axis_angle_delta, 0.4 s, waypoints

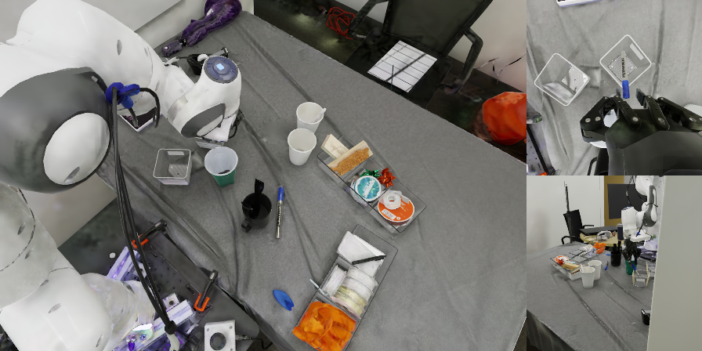R 511 152 116, 7 24 -97, 97 -25 1, 39. Camera 182 -291 894, 35 29 -89, 64 -77 0

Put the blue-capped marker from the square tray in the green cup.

position: 0.0 0.6 -2.2; rotation: 0.49 0.20 -0.85 1.5; gripper: 4.0
